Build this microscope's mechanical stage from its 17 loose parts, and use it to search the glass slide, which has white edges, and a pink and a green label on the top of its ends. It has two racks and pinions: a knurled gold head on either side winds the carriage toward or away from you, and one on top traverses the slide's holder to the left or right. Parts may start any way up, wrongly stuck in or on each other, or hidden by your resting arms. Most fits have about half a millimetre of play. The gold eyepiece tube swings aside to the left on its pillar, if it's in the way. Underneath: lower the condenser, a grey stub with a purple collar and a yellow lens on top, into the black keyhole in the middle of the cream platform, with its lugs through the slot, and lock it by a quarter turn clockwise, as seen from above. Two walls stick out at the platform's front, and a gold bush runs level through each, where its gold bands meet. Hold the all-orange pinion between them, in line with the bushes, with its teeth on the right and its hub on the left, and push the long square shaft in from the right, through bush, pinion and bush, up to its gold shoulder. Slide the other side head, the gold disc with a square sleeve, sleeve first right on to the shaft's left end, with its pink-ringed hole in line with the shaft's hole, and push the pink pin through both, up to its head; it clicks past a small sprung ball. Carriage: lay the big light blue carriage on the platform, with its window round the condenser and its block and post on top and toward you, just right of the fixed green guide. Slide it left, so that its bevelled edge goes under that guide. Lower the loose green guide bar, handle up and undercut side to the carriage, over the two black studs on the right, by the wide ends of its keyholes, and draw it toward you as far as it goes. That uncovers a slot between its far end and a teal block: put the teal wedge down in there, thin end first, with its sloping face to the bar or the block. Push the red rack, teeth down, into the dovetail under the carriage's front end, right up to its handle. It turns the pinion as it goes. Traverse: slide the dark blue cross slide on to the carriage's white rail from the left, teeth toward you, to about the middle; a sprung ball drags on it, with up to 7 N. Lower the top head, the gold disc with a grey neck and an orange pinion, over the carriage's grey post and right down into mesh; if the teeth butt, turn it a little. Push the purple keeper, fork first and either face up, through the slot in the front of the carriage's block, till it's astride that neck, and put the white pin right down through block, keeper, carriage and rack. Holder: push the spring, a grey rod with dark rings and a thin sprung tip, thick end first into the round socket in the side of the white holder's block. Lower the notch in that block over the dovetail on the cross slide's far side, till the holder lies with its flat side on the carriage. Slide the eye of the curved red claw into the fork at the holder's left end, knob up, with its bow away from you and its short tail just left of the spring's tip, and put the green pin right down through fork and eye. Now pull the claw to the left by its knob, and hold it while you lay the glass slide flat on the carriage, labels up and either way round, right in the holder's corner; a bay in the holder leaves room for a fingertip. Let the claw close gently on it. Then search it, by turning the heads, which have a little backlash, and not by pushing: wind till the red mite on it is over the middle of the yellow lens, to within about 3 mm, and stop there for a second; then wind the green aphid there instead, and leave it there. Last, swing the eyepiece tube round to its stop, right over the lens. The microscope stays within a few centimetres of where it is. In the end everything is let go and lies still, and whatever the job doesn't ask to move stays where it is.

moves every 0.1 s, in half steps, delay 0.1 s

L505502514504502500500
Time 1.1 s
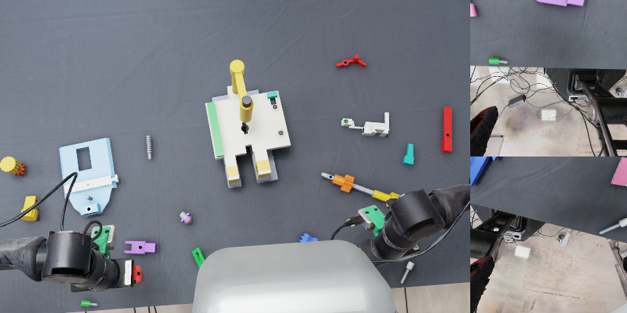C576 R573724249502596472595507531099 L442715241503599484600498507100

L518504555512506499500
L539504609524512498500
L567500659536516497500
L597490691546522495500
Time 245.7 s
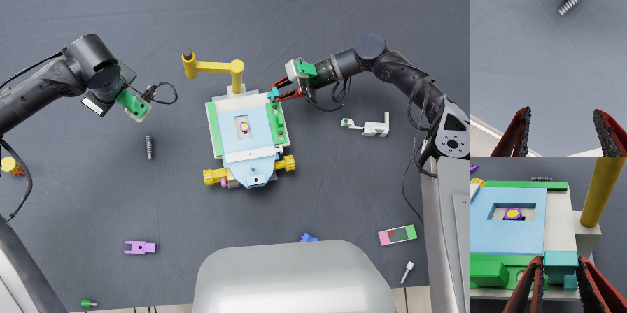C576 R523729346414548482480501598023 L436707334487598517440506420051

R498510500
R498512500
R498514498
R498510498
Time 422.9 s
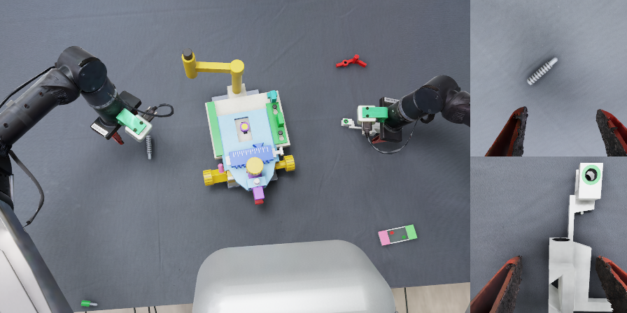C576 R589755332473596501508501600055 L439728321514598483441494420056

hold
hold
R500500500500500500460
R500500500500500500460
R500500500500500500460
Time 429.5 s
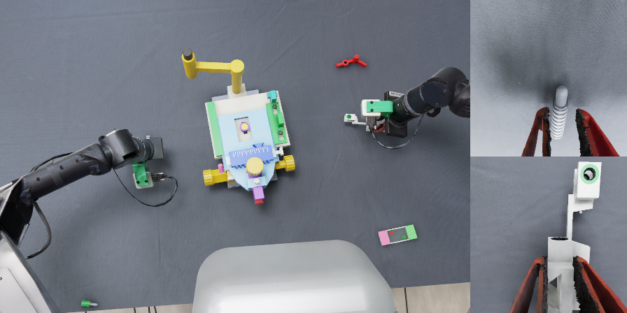C576 R589748332473596501508501600018 L443759320503597526401506489024

L502506502
L502506504
L502506504
L502504502
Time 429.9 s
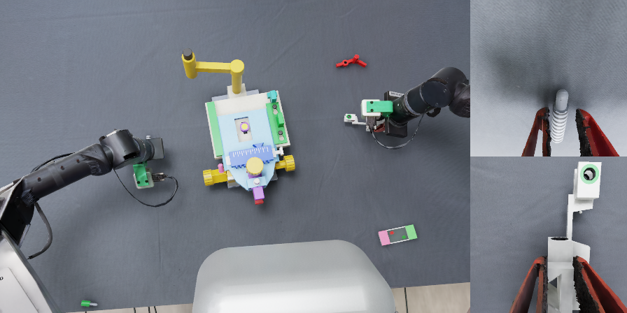C576 R589748332473596501508501600018 L443760320503597526401506489024

hold
hold
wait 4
L500500502500502500477
L500500502500502500477
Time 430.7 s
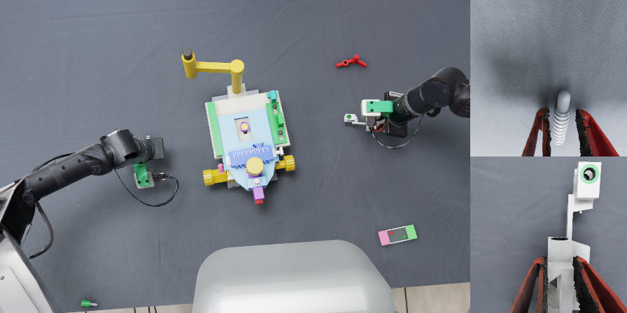C576 R589748332473596501508501600018 L443761320503597526401506490017

L500500500500500500490
L500500500500500500490
L500500500500500500490
L498488500
L498476498
L498468498
L498462502500498500490
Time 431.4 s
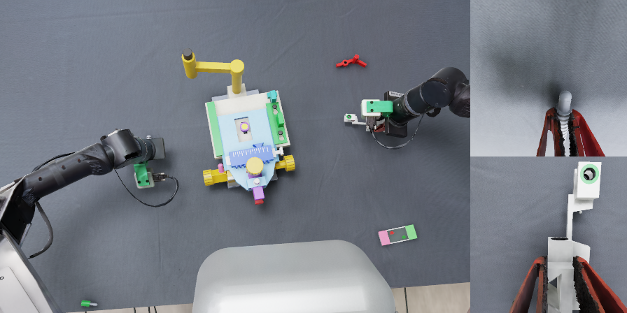C576 R589748332473596501508501600018 L444759320503597526401506491011

L494462502
L496470504
L496482502
L496490500
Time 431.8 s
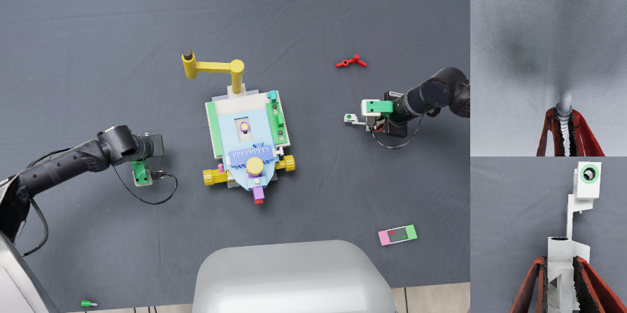C576 R589748332473596501508501600018 L444754320503597526401506490011

L498494500
L498494500
L498494500
L498494500
L498496500
hold
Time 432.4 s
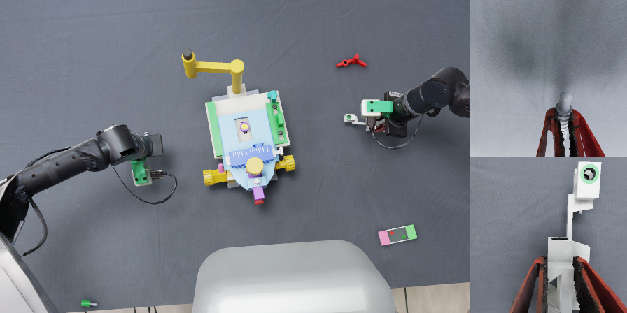C576 R589748332473596501508501600018 L443753320503597526401506490011

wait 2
R498500498
R496502496500502500490
R493502491500504498490
R489502485502506496490
R481502479502506496490
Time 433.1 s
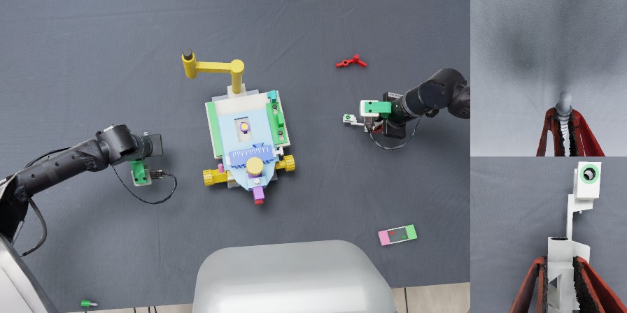C576 R587747331474597502511501599018 L443753320503597526401506490011

R478502474502506496490
R474502472504508496490
R470500468506510496490
R464498463506510498490
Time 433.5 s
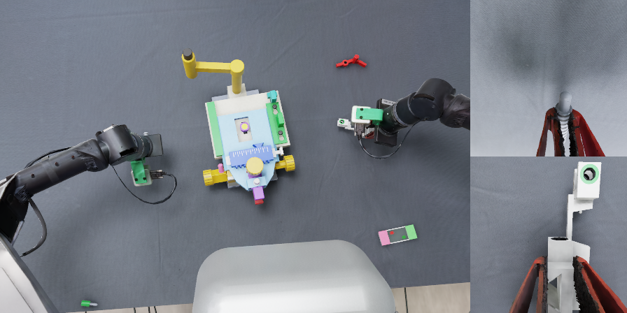C576 R582747326478597507519497598018 L443753320503597526401506490011

R461494461508510501490
R457490459510512503490
R453486455510514507490
R449482450509514511490
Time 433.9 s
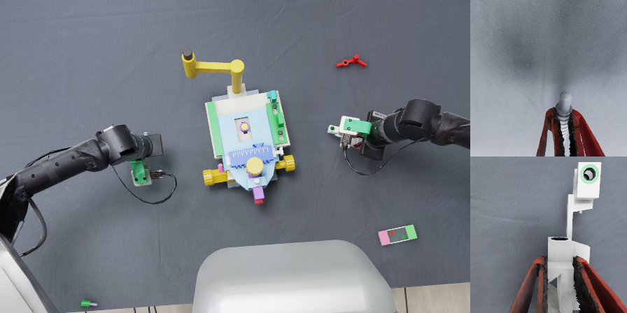C576 R574745320478596514528492596018 L443753320503597526401506490011

R448476446511512513490
R446472444511512515490
R446468442509514519490
R444464438509514521490
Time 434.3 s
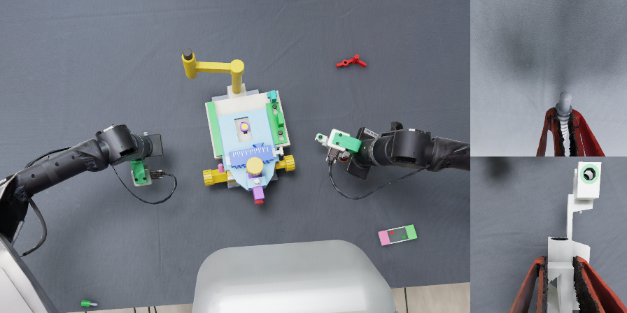C576 R563739310471593524540488591018 L443753320503597526401506490011

R446458436506512523490
R448456434504510524490
R452454437504512526490
R454452437502510528490
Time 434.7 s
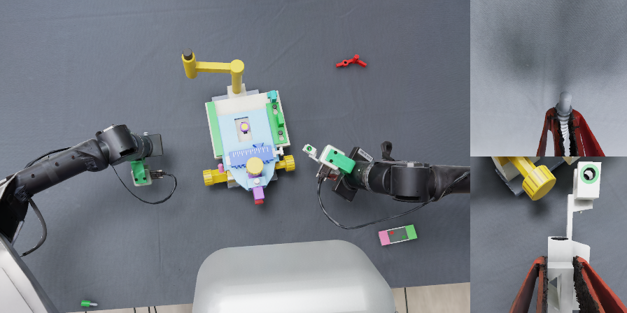C576 R553730298459586532551492585018 L443753320503597526401506490011

R458452437500508526490
R464456443500508524490
R470460446498506522490
R477464452497504520490
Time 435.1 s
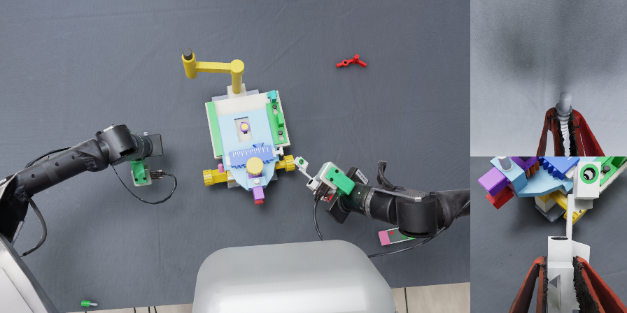C576 R544720286447577536558502582018 L443753320503597526401506490011

R483470463497504516490
R486478473499502512490
R491488483500500506490
R499496492
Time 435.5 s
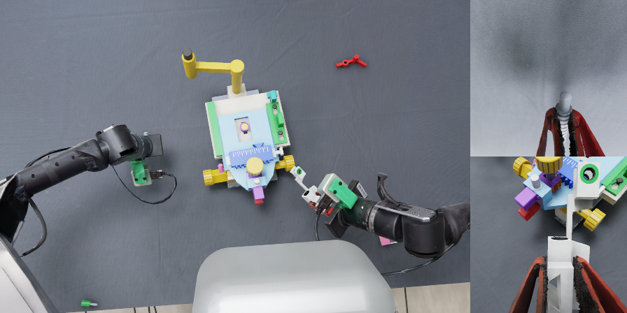C576 R541715280440572536559509580018 L443753320503597526401506490011

hold
hold
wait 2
R492504497500500502490
R469508490499502508490
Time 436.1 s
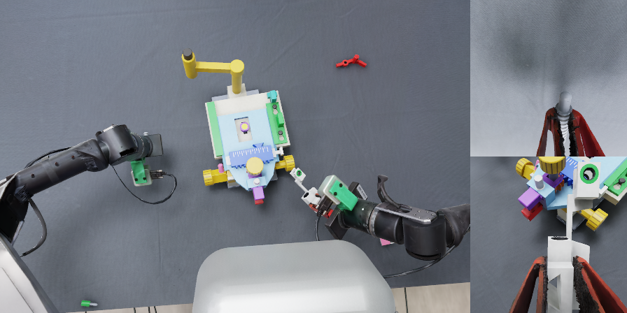C576 R541715279440571536559510580018 L443753320503597526401506490011

R440514476497502514490
R411516460494502522490
R395508449490504529490
R390500440488506533490
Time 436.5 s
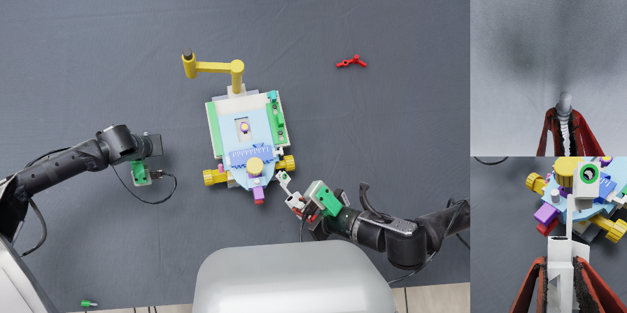C576 R530717276434565538562518576018 L443753320503597526401506490011

R398490443488508535490
R415484448488506531490
R446486464491504519490
R475492482495500510490
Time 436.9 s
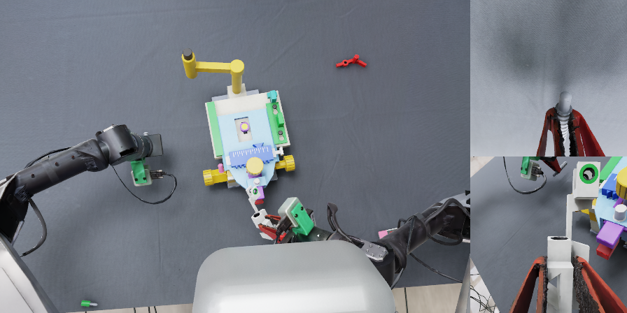C576 R513715267424553538561537570018 L443753320503597526401506490011

R492498493
R498500500
hold
hold
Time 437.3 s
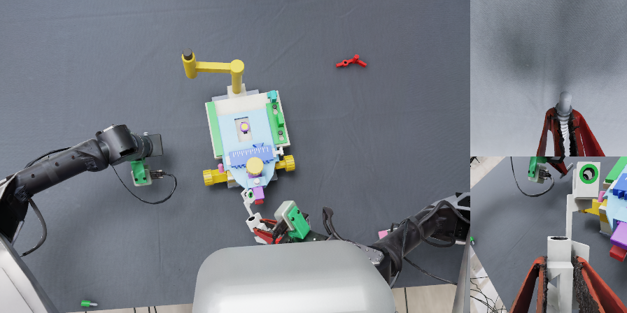C576 R511714266423551538560539570018 L443753320503597526401506490011

hold
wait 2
L504494498498500496490
L521476489497498486490
L540448479494498474490
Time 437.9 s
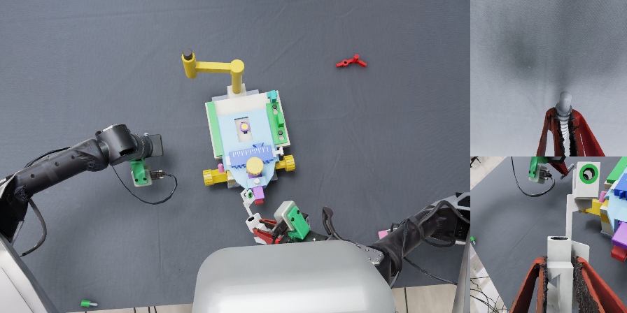C576 R511714266423551538560539570018 L444753319505597525401508489011

L552422468491498463490
L555402462489496457490
L555390456487494455490
L551386455487494457490
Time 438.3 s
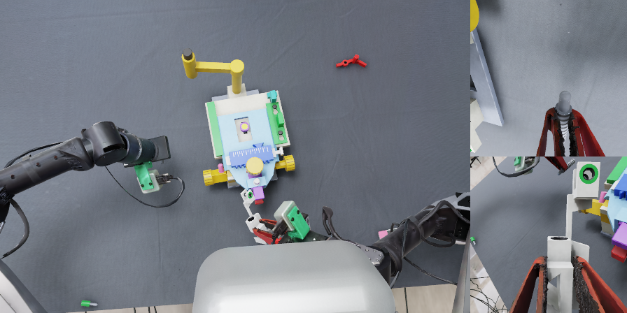C576 R511714266423551538560539570018 L459735309535593514408537485011

L545392459489494461490
L532412468492494469490
L517444481495496482490
L504474494500498494490
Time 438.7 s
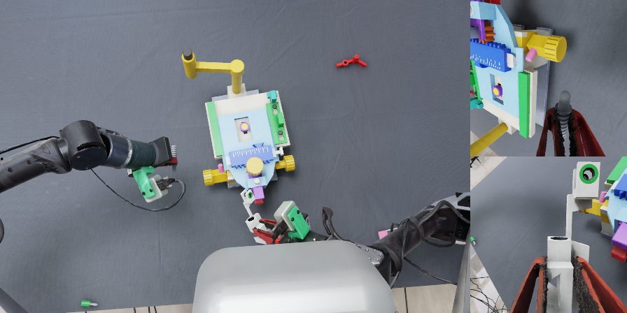C576 R511714266423551538560539570018 L467719301554584509419554479011

L500492500
hold
hold
hold
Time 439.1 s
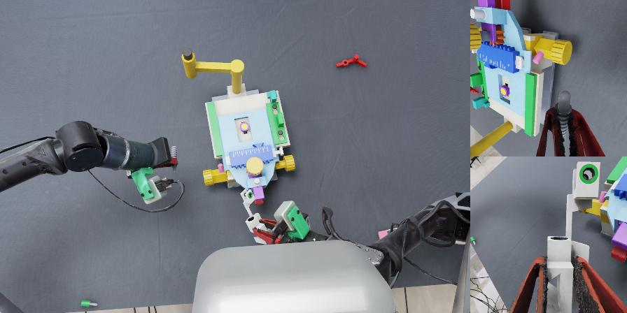C576 R511714266423551538560539570018 L467718301554584509419555479011

L506496498498500496490
L521492491495498490490
L540484479491496481490
L559476464484494471490
L572466451477492462490
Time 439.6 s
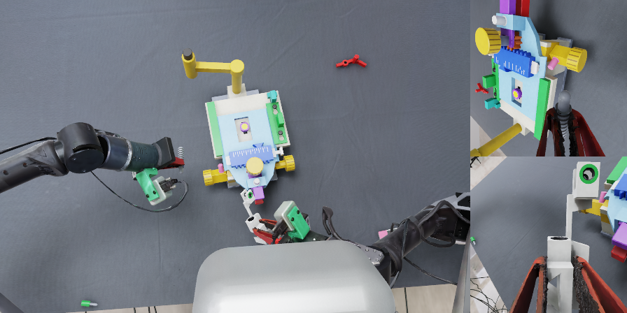C576 R511714266423551538560539570018 L472715299562578507425562475011

L578456445471488458490
L584444442465484453490
L584432444459482449490
L576424447454480447490
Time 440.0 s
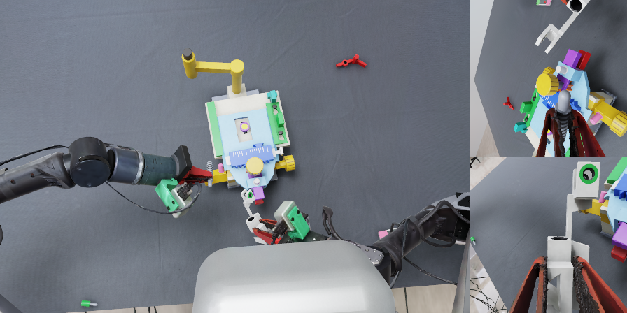C576 R511714266423551538560539570018 L489703288583555501451574454011

L567420457445476448490
L555420466439472450490
L544424477437470452490
L531434488433468455490
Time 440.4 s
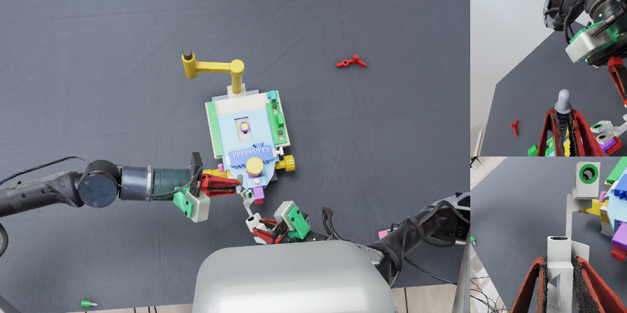C576 R511714266423551538560539570018 L504682281599516505495556417011

L520448501431468459490
L509464509428468465490
L501484512428468471490
L493502514429468477490
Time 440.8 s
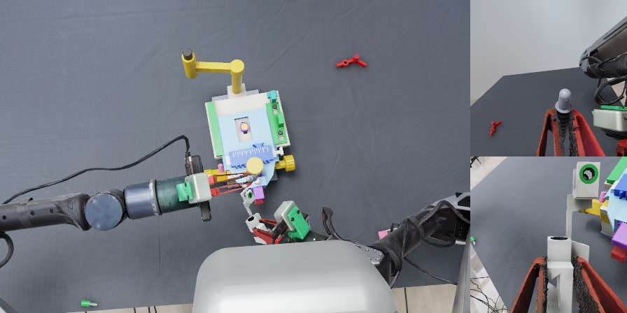C576 R511714266423551538560539570018 L506673283597499523523513404011

L489518511433470481490
L487530507437472488490
L486540501442474492490
L486542495448478494490
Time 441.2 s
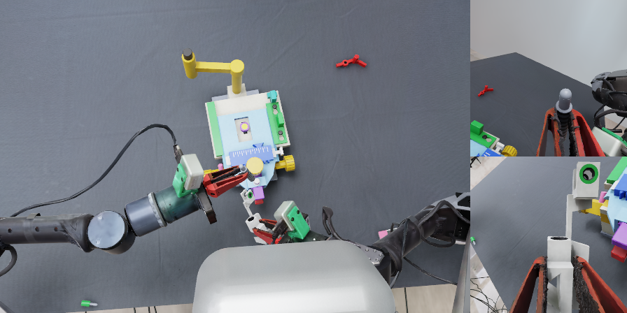C576 R511714266423551538560539570018 L504676287588505546545462419011

L486544493456482497490
L489540491464486500490
L491532491474490500490
L495520492484494499490
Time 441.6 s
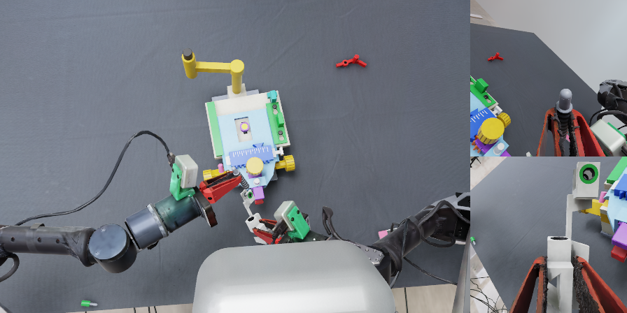C576 R511714266423551538560539570018 L502682286584515553551444435011

L498510496492498499490
L500506498
hold
hold
